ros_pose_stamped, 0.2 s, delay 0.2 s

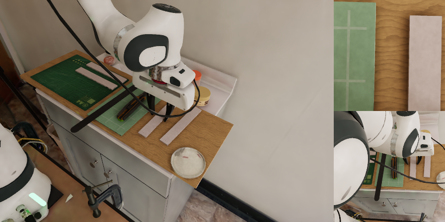R 395 -168 27, 0 0 -100, -2 -100 0, 46. Camera -36 -420 533, 63 34 -70, 53 -85 7
pose: {position: {x: 0.3955, y: -0.1676, z: 0.0267}, orientation: {x: -1.000, y: 0.009, z: -0.002, w: 0.000}}
gripper: {position: 0.0459}

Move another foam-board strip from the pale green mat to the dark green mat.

pose: {position: {x: 0.3975, y: -0.1684, z: 0.0271}, orientation: {x: -1.000, y: 0.009, z: -0.003, w: 0.000}}
gripper: {position: 0.0460}
